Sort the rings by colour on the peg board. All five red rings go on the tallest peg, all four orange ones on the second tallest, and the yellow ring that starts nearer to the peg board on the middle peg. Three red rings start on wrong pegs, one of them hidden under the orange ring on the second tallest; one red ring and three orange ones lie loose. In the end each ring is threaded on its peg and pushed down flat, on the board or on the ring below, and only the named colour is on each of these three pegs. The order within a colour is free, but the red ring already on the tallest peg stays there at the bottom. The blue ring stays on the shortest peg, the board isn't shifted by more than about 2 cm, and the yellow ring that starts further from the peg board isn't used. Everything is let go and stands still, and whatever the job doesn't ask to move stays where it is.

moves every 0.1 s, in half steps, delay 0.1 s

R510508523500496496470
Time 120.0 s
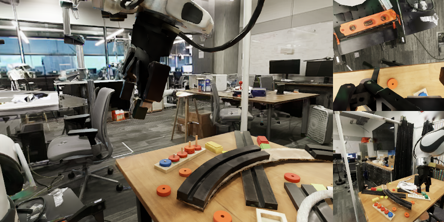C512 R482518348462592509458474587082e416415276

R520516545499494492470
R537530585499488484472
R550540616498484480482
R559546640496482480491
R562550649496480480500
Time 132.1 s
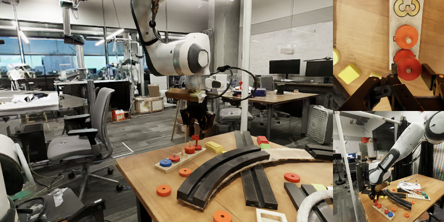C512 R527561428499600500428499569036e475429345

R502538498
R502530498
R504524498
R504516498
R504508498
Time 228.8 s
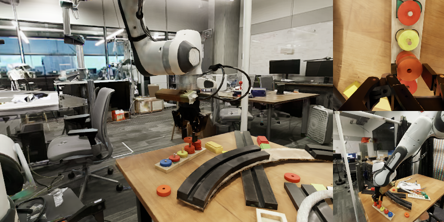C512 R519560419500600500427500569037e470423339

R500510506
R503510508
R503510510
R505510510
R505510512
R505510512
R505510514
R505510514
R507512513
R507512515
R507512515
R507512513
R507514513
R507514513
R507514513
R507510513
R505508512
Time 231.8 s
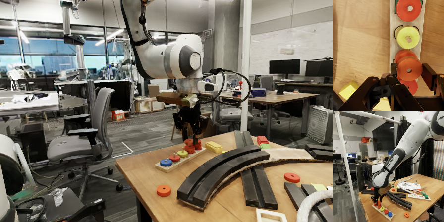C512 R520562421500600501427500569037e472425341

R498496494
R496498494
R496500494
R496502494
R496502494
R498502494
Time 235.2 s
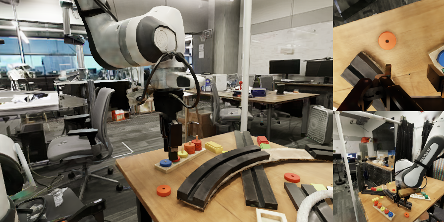C512 R501555375499600497479503598052e450408312

R480554455508516499500
R497542482506508500500
R506528498504506500500
R513514507502506500500
R515506509
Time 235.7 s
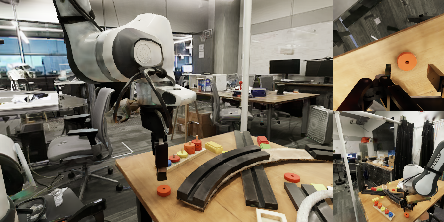C512 R496561366500600499487501599052e448408309

R515502509
R515502511
R513502509
R509502509
R505502508
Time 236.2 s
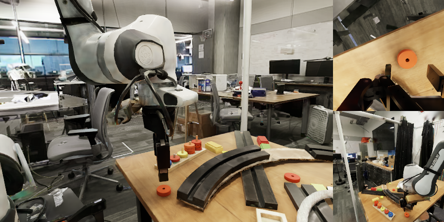C512 R497561366500600500489500599052e449408310

R500502506
R498500504
hold
hold
hold
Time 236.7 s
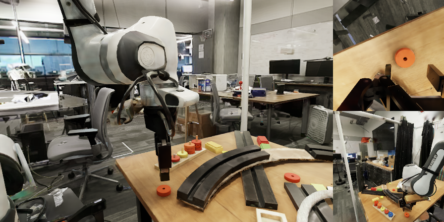C512 R498562367500600500489500599052e450408311

R498516498
R498534498
R498548498
R498558496
R498556494
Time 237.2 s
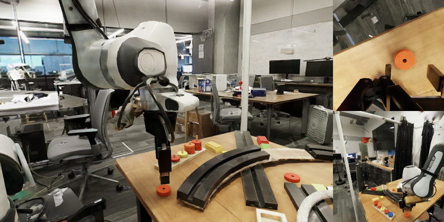C512 R498565367500600501489499599052e453409314

R500548496
R502534498
R506522500
R506512500
R508506497
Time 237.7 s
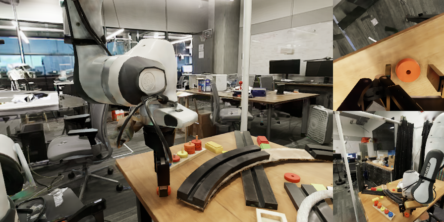C512 R497572367499600500490500599052e459412320

R506502496
R506502496
R506500496
R506500496
R506500496
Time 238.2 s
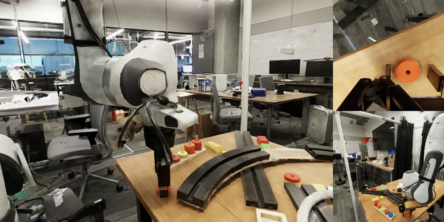C512 R497573367499600500490500599052e460412321

R504500498
hold
hold
hold
R500500500502498500460
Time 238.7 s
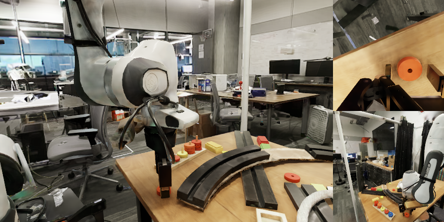C512 R497573367500600500489500599052e460412321

R500500500502498500460
R498502500500498500460
R498502498500498502460
R498502498500498502465
R498502498500498502465
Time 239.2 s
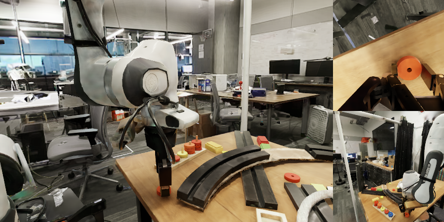C512 R498573367500600500489500599036e460412321

R498502498500498502465
hold
hold
hold
hold
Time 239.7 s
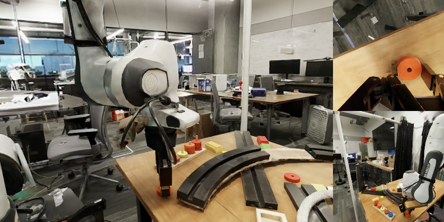C512 R498573367500600501488499599036e460412321

R496492496
R493482493
R493468493
R493452493
R493428493
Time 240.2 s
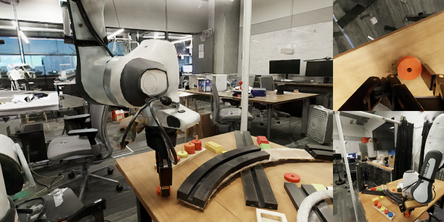C512 R498572367499600501488499599036e459412320

R494406495
R501388508498494498490
R506376522498488498490
R518398555500476498490
R529424584500466500490
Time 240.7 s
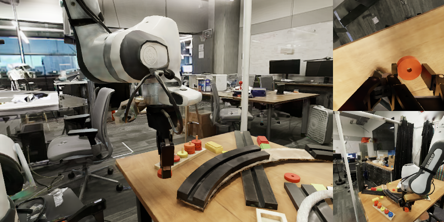C512 R500557370500600500483500599036e450409312

R537456611500456500490
R543480629498452502490
R549496640496448502490
R554506646496446504490
R558508648494446502490
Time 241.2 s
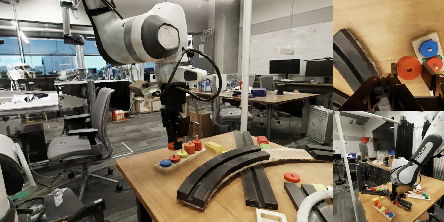C512 R506551389501600502457498590036e452410316

R562508647494446502490
R557506636494450500490
R554506624494454500490
R546518595494468498490
R538528573494480498490
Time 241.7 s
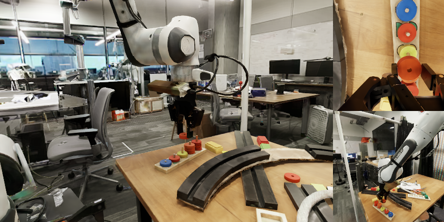C512 R515553413499600503432497573036e464417331

R528536544492490497490
R518538523492494497490
R511522511494496496490
R510506505494498495490
R510494505496498494490
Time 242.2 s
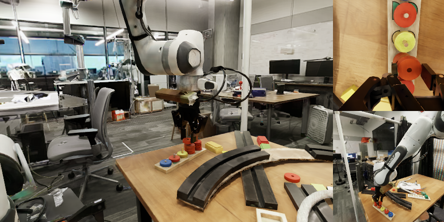C512 R518560419497600502428496569036e471423338

R508492503496498494490
R508492501496498494490
R508492501496498494490
R506492502496500494490
R504494500
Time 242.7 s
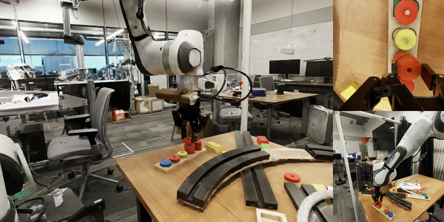C512 R519560420498600502427498568036e471423339

R502496498
R500498496
hold
hold
hold
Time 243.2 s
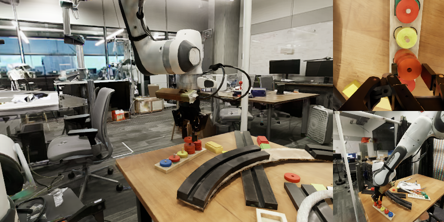C512 R519559420500600500427500569036e470423339

hold
R500502498
R500504496
R500508496
R500510496
R500510498
R500510500
R500508502
R502506504
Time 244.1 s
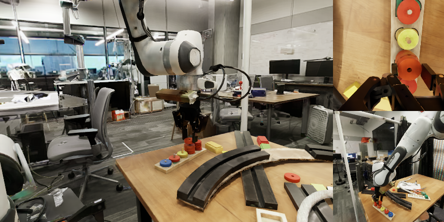C512 R519560420499600499428500569036e470424339

R502506504
R502506506
R502506506
R504506506
R505508508
R505508508
R505508508
R502508506
R502506506
R502506504
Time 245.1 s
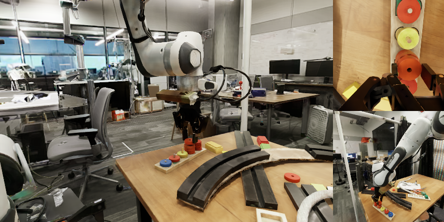C512 R520561420499600499428500569036e471424340

R502504504
R502504504
R502502504
R502502504
R502502504
R502502504
R502502504
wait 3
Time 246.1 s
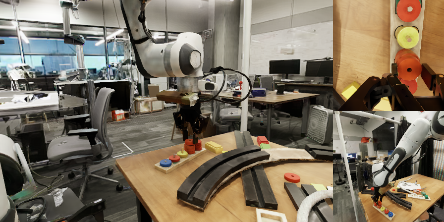C512 R520561420499600500428500569036e471424340

R500506498
R500512498
R500512496
R498508496
R498506498
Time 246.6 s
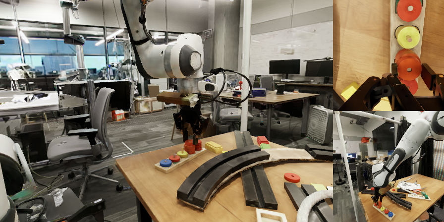C512 R520562421500600500428500569036e472425341

R498506498
R495496492498500500525
R493486489498500502525
R493468489498500502525
R493450489498500502518
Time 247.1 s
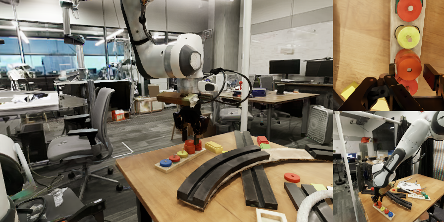C512 R520562421500600500428500569047e471425340

R482440477498500502509
R469436464
R443448438
R419464416
R408488407498500504500
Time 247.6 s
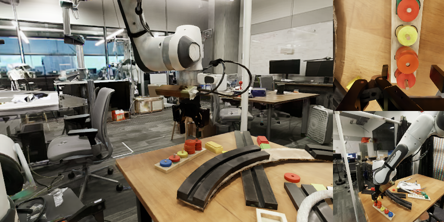C512 R519556419501600500427500569060e468421337

R406506409
R426530430
R446548448
R465552467
R478552480
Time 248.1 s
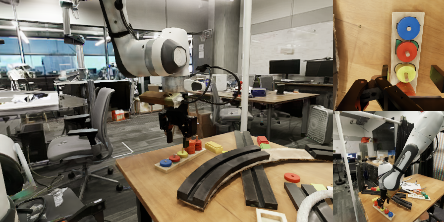C512 R507562407500600499427500568060e464418333

R487546489
R492542495
R496532494
R496522496
R498510496
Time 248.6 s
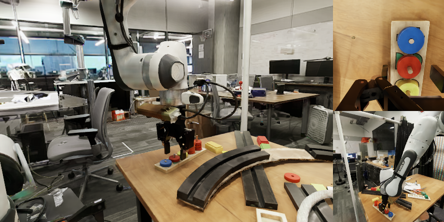C512 R506570406499600500427499569060e467420336

hold
R498496498
R498496498
R498496498
R500496498
R500496496
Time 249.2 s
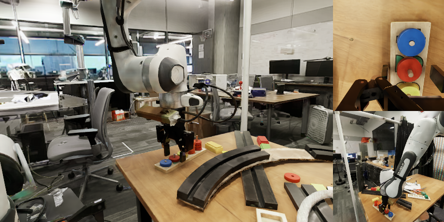C512 R505571406499600500427499569060e467421337

R500496496
R500496498
R498496498
R498496498
R498496498
R500496498
R500496496
R498498496
R498498496
R498500496
R498500496
hold
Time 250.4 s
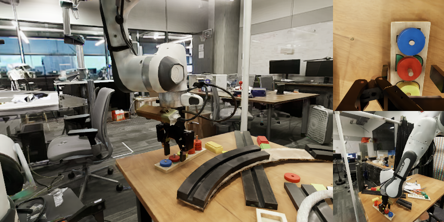C512 R506570406499600500428499569060e467420336

hold
R500500500500500500460
R500500500500500500460
R500500500500500500460
R500500500500500500460
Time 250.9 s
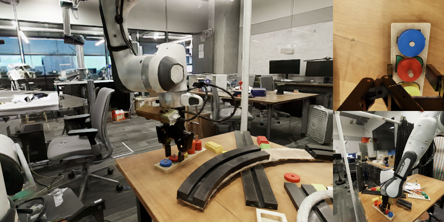C512 R505570405499600500428499569043e467420336

R500500500500500500462
R500500500500500500464
R500500500500500500464
R500500500500500500464
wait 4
R498496498
R498490494498500500490
R498482494
R498474494
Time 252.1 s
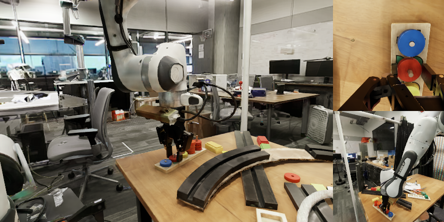C512 R505570405499600500427499569036e466420336

R498470494
R496468494
R496466494
R494468495
R494452496
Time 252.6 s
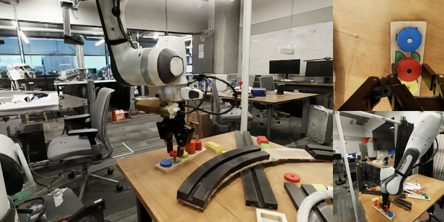C512 R506565405500600500427500569036e464418333

R494436498
R512432521
R532434544
R554456572
R572478591
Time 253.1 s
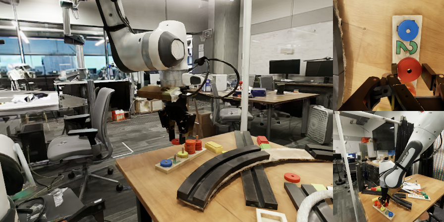C512 R509554407502600500428502569036e461415329

R582500598500498506490
R586518599500498506490
R579530590499496508490
R571534581499496508490
R549542558497496508490
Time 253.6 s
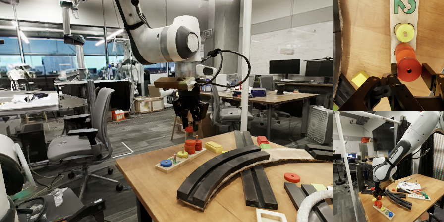C512 R521550421503600501429501570036e467420335

R531548540499494508490
R516542525498494506490
R509532515498494506490
R507520513498494506490
R507514513500494504490
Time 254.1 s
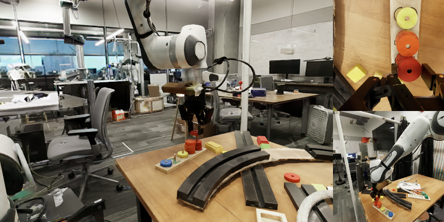C512 R525555425502600500429501570036e471425341

R507512513500494504490
R507512511500494504490
R505512512500496504490
R503512508
R500508504
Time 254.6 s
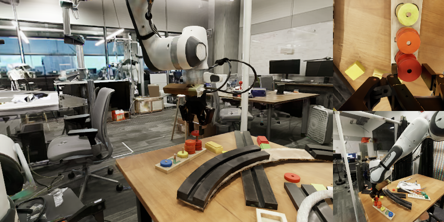C512 R526556426502600500427501569036e472426342

R496502502
R496498502
R494494500
R494494500
R496496498
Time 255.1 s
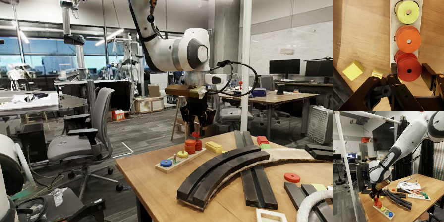C512 R527557427500600500427500569036e473427343

R498496496
R498498496
R500498496
R498498496
R498498496
R498498496
R498498496
R498498496
R498498496
R498498496
R498498496
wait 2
R500504498
